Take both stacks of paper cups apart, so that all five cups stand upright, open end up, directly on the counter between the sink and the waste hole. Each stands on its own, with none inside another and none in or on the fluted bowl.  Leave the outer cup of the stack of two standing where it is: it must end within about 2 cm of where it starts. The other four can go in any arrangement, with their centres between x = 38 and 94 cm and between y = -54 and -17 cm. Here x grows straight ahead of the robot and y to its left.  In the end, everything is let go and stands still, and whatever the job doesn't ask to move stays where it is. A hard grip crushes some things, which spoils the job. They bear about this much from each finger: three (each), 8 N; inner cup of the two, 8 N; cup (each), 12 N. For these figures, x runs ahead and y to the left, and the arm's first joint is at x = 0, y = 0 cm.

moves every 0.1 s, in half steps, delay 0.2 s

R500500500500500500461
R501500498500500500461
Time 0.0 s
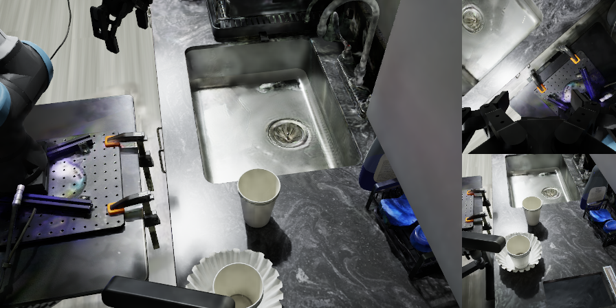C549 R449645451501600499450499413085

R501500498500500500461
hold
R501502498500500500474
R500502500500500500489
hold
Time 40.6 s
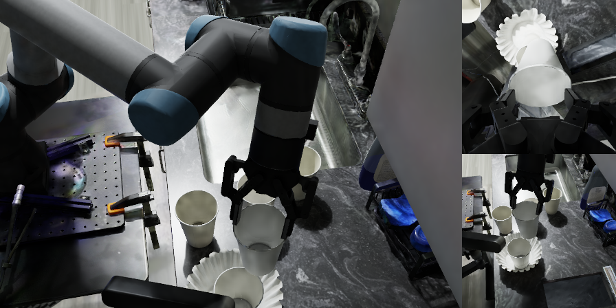C549 R512657352486588455595500469069

hold
hold
hold
hold
R522520514
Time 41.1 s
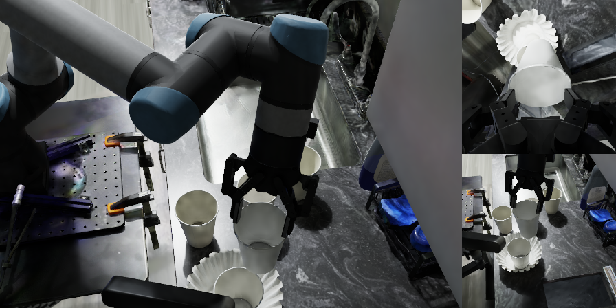C549 R512657352485588455595500469069

R575570557
R640640619503500499500
R631632611
R659680658
R619642624
R625664652
R604648641
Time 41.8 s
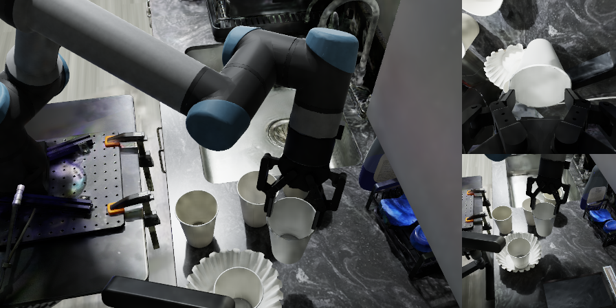C549 R530675368485589456595500469069

R577616609
R550580574
R527548542
R513526520
R506516509
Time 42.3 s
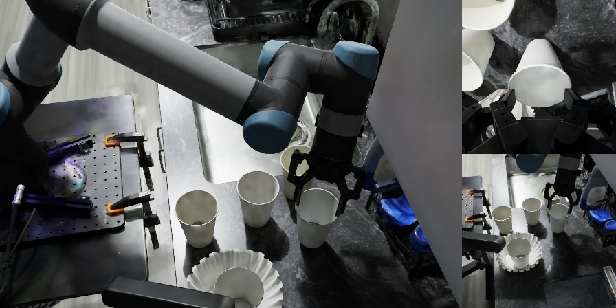C549 R542692384485589456595500469069

R503510502
R501504498
hold
hold
R498496496
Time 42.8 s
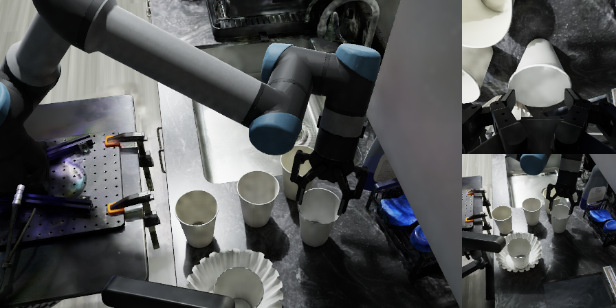C549 R543694386485589456595500469069

R498496496
R499496497
R498496499
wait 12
R500500500497500501483
R500502500497500501483
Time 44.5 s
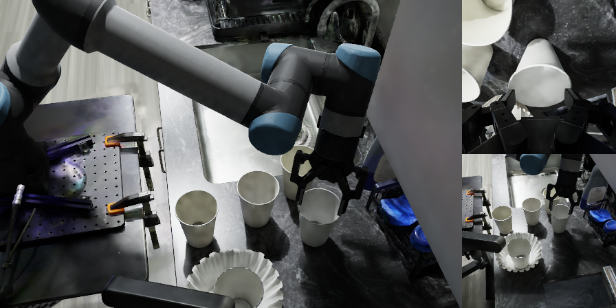C549 R543693386485589456595500469069

R500502500497500501483
hold
R500504500500498500495
hold
hold
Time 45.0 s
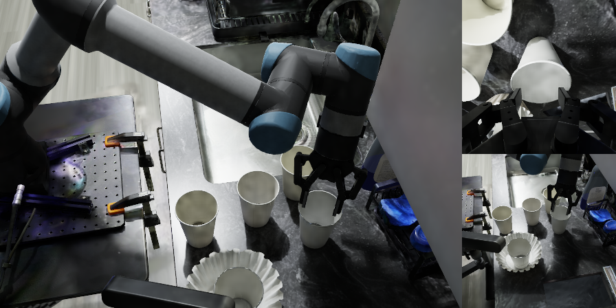C549 R543693385485588455595500469052

R500500500
hold
hold
hold
R500488500
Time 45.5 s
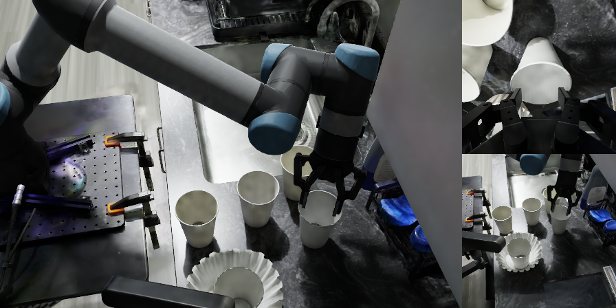C549 R543694386486588455595500470051

R500478500
R493462496
R491448489
R486448486498502499507
R485454483498502499507
R488466485498502499507
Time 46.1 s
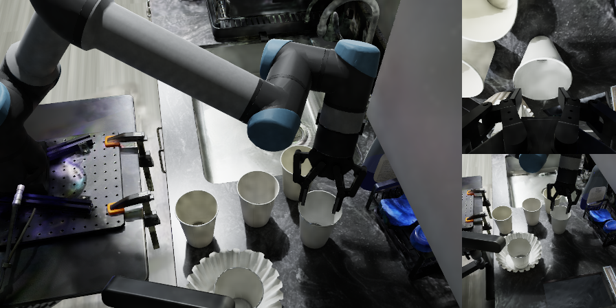C549 R542690385485588456595500470051

R493476488498500499507
R496486492
R497492493
R498494496
R498496496
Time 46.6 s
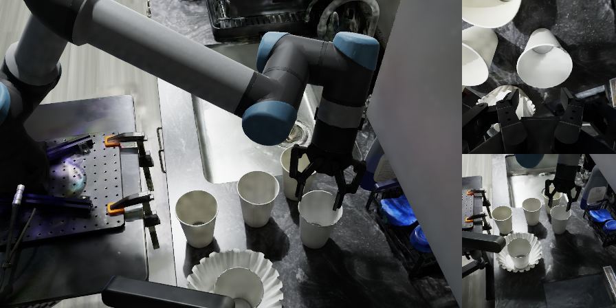C549 R541686384486588455595500469058

R499496497
hold
hold
hold
hold
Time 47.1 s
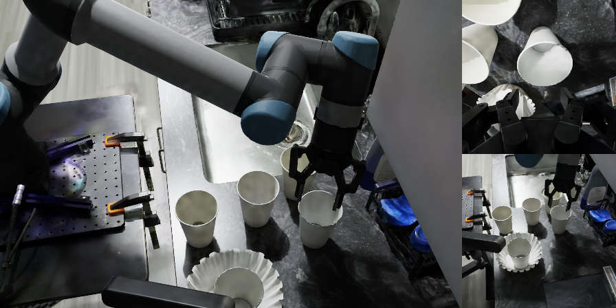C549 R540686383486588455595500470058

R483500475
R435500414
R370502342503502499500
R304504289
R327504323
R308506330
R337506370
R379506410
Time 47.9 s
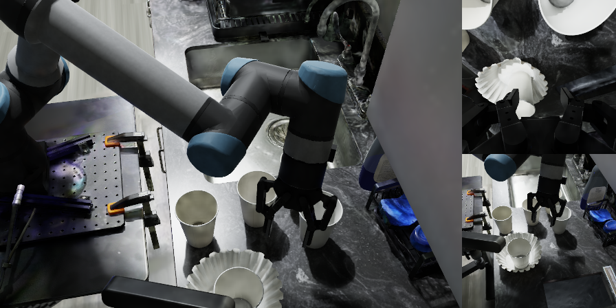C549 R520686359486588456595500469058

R421506445
R457504471
R479504488
R492502497
hold
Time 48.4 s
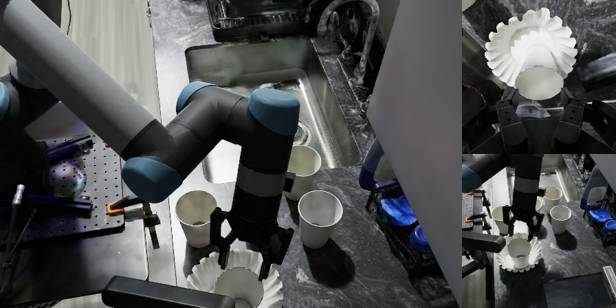C549 R505686348486589456595500469058

R507500504
R508500506
R508500506
R508500506
R508500503
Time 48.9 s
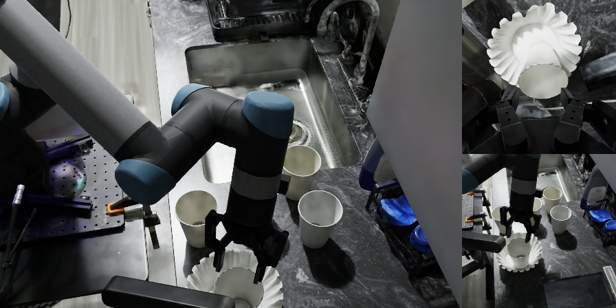C549 R503686347486589456595500469058

R504502501
R503504499
R499506497
R498506499
R497506498
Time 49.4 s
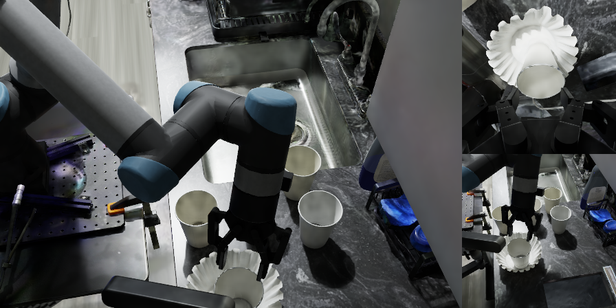C549 R505686348486589456595499469058

R498504499
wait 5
R496516488
R492548468
R489564459
R490556465
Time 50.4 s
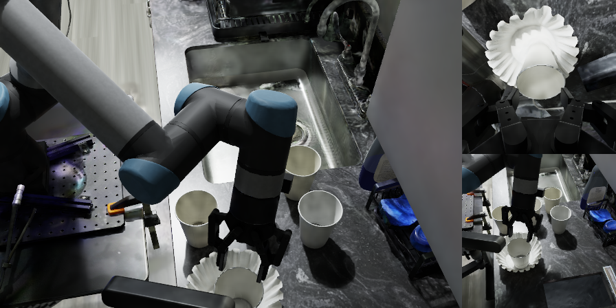C549 R505687347486589456595500469058

R492542476
R494524487
R496514495
R498508499
R500506500
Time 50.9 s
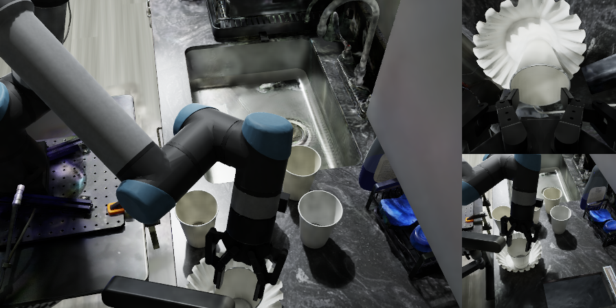C549 R503693343486589456595500469058

hold
hold
hold
hold
hold
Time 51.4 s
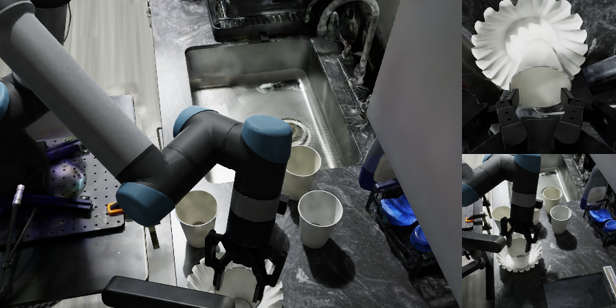C549 R503695343486589456595500469058

hold
R500498500499500502510
R500498500499500502510
R500498500499500502510
R500498500499498502510
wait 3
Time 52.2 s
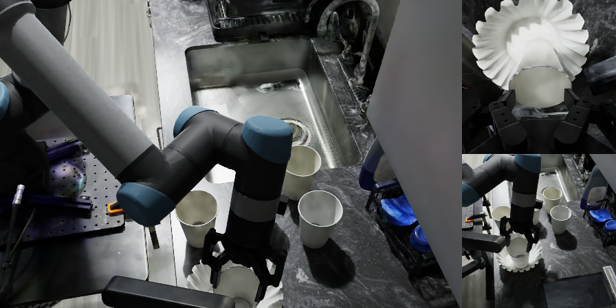C549 R503695343485588456595501469068

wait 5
R502484501
R502468501
R502436504
R504404505
R511376512
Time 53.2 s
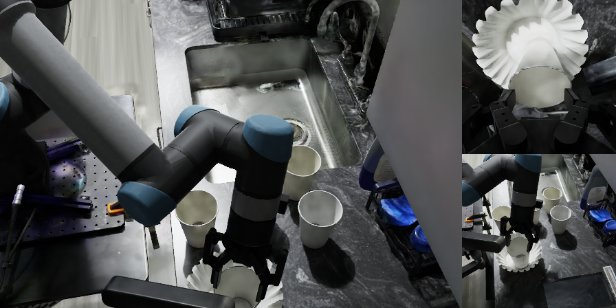C549 R503693343485588456595501470068

R517358518
R537362542
R557370562
R572380579
R582388590
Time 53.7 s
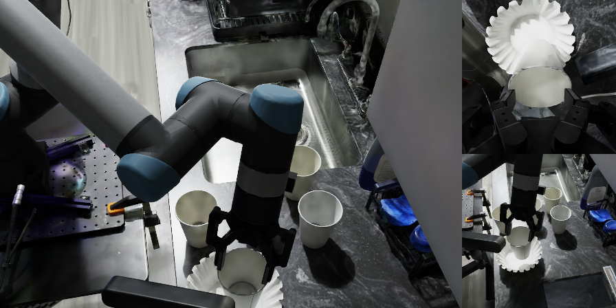C549 R506678345485588456595501470068

R581396592
R580408589
R566428575
R552446559
R534466539
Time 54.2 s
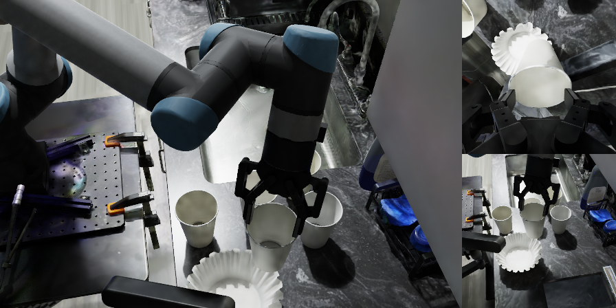C549 R519661359486588455595500470068

R521480523
R508490513
R504496505
hold
hold
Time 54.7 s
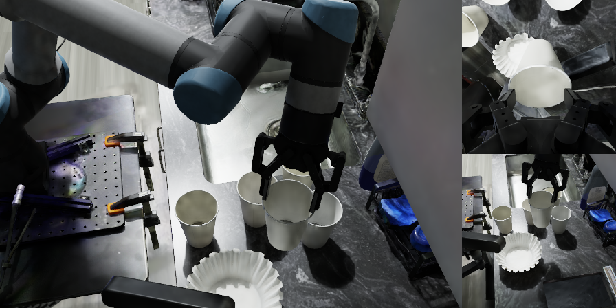C549 R523657363486588455595500470068

hold
hold
hold
hold
hold
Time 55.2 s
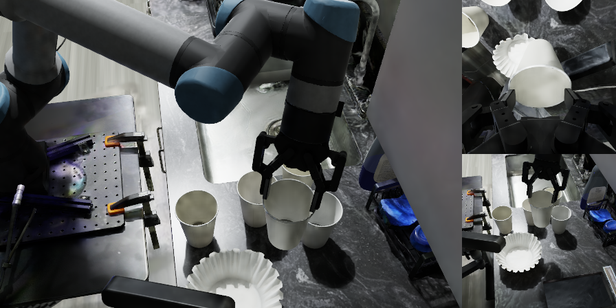C549 R523657363485588456595501469068

hold
R524544489
R574642468
R614744451
R605722454
R594722459
R561654473
R537600484
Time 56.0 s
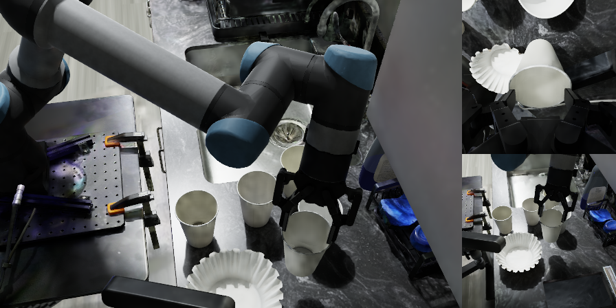C549 R535681358485588456595501469068

R520556492
R509526497
R506512499
R503504499
hold
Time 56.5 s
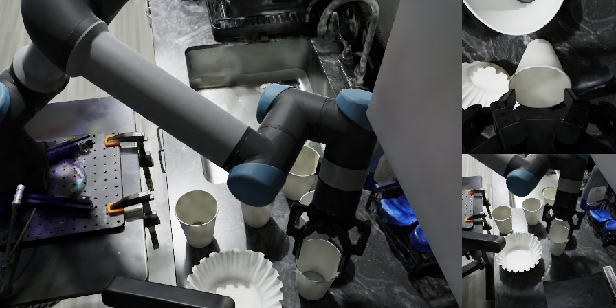C549 R539693356485588456595501469068

hold
hold
hold
R500498500500500500484
R500498500500500500484
R500498500500500500484
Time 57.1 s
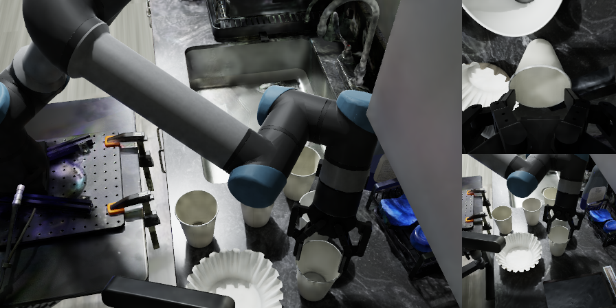C549 R540694356485588456595501469068

hold
hold
hold
hold
hold
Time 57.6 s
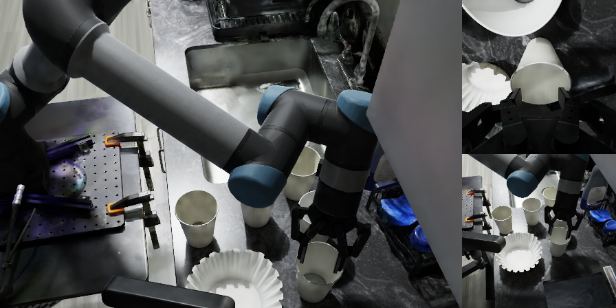C549 R540694356485588456595501469052

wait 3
R500486500
R502474501
R498446511
R493420517
R484398535498500499533
R475384548498500499533
R470382557499500497533
R467384560499500497533
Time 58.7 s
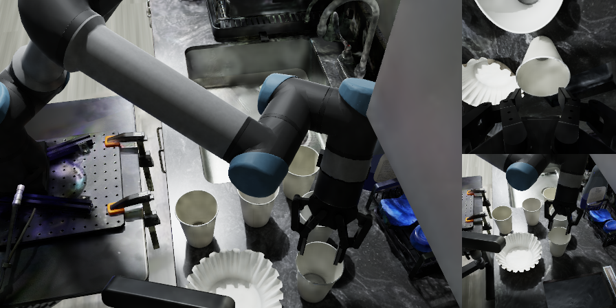C549 R539686359484588456595502470052

R471402551499500497521
R474422543501500498506
R483446529
R488464518
R492478512
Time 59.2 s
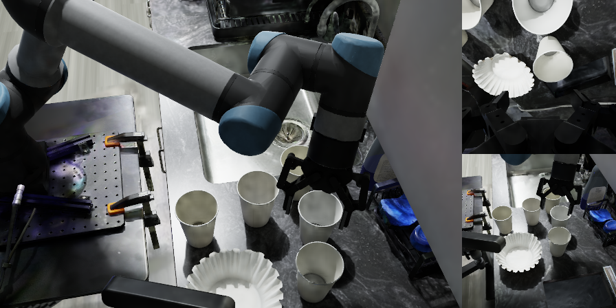C549 R535672366485588456595501470085

R496484507
R498486503
R498488503
R499492502
R500496500
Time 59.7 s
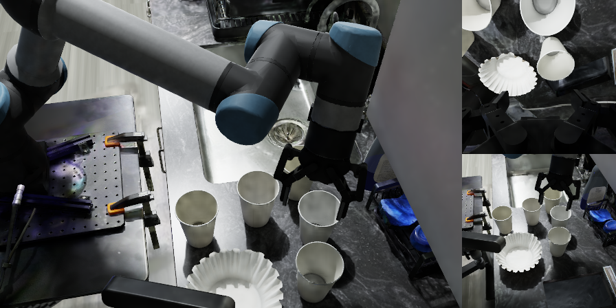C549 R534669367485589456595501470085

hold
hold
R500504500
R500504500
R500504500
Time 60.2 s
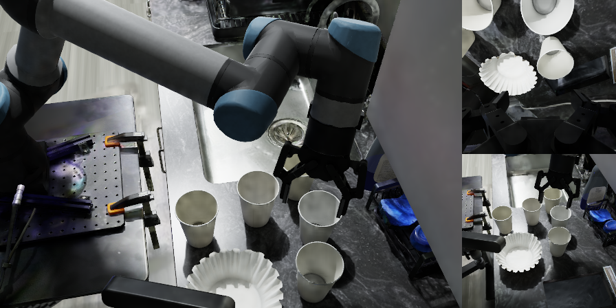C549 R534668368486589456595500470085

R500504500
hold
hold
hold
hold
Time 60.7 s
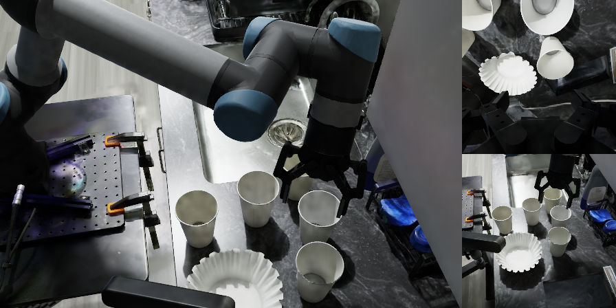C549 R534668368486589456595500470085

hold
hold
hold
hold
hold
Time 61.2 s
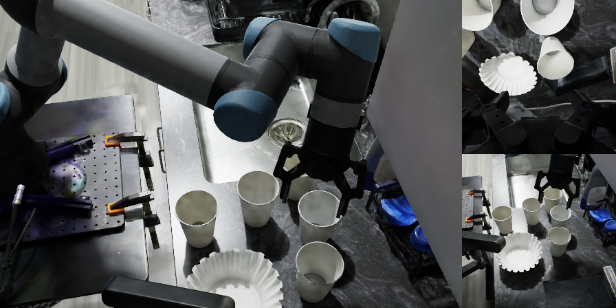C549 R534669368486589456595500470085

done
